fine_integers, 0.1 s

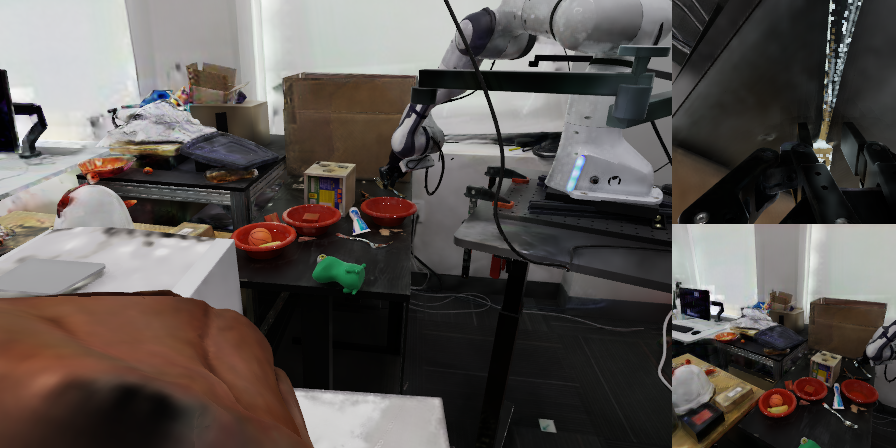R 623 -418 20, 34 -19 -92, 49 87 0, 28. Camera 5 1104 558, 45 -80 -39, -87 -49 0
62287,-41787,1958,7028,26553,-1415,2842

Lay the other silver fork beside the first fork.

62181,-41698,2231,7028,26561,-1415,2805
